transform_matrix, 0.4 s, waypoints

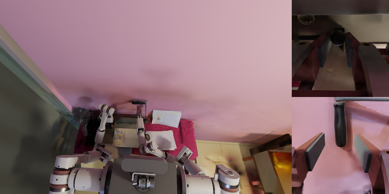R 458 71 299, 94 17 -30, -31 0 -95, 46. L 402 301 79, -6 0 -100, -1 -100 0, 22. Camera -17 -2 1323, 49 2 -87, 6 -100 1
right matrix: 0.166 -0.307 0.937 0.458 -0.985 0.000 0.175 0.071 -0.053 -0.952 -0.302 0.299; gripper: 0.046
left matrix: 0.998 -0.008 -0.056 0.402 -0.008 -1.000 -0.001 0.301 -0.056 0.001 -0.998 0.079; gripper: 0.022

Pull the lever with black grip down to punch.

right matrix: 0.166 -0.312 0.935 0.514 -0.984 0.004 0.176 0.085 -0.058 -0.950 -0.307 0.283; gripper: 0.045
left gripper: 0.008
